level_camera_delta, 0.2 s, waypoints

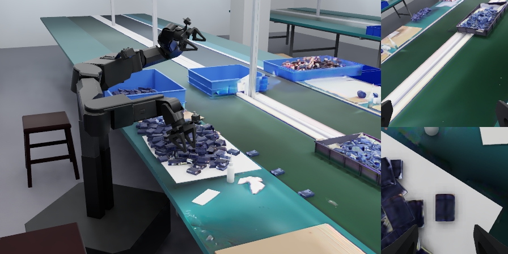R -6 633 1508, 41 86 -31, -60 -1 -80, 54. L 45 344 2146, 88 34 -32, -42 30 -86, 99. Camera 733, 0 34 94, 100 0 0

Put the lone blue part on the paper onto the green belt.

R503517497501501501499 L500500500500500500499
